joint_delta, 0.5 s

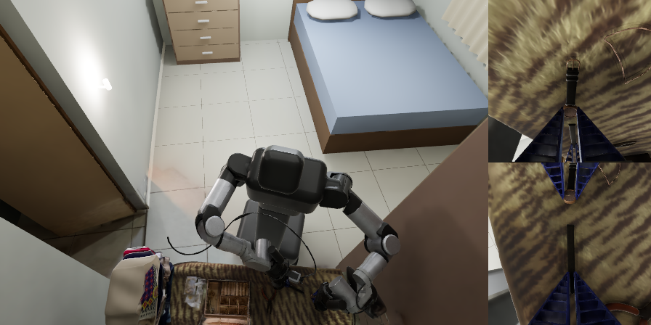R joints -93 -31 99 -101 -65 31 -65, 321 123 28, 11 57 -82, 99 -17 1, 8. L joints -37 63 -32 -99 80 84 -21, 343 248 30, -5 -20 -98, 98 -22 0, 19. Camera 646 -6 1478, -54 -15 -83, -26 97 0

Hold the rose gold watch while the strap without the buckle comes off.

R532479488483523509491492 L502498498502498496502481
